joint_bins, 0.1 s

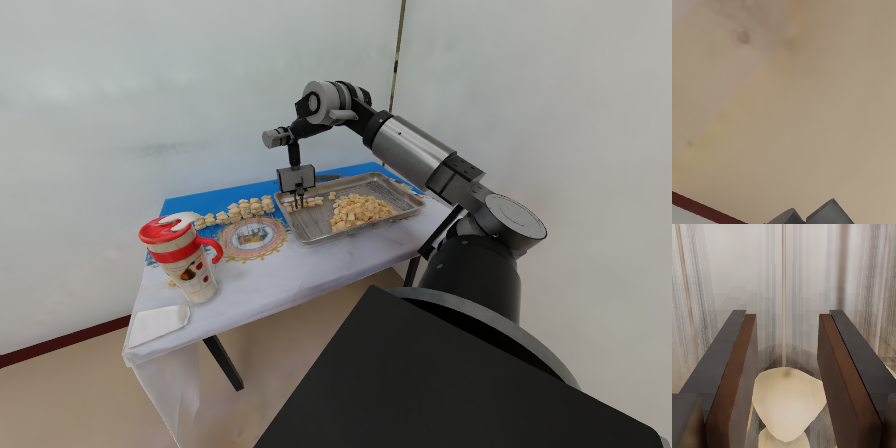R joints 18 78 -86 -40 -8 -67 24, 716 -647 48, 0 1 -100, 51 86 1, 18. L joints -12 52 -54 -99 -124 146 5, 415 539 304, -2 -1 -100, -100 0 2, 74. Torso joints 474. Base. Head -55 36. Camera 105 -46 556, 46 -67 -59, -82 -57 0

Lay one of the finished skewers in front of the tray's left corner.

128 129 127 127 128 128 129 23 128 128 128 128 128 128 128 255 128 128 128 128 128 128
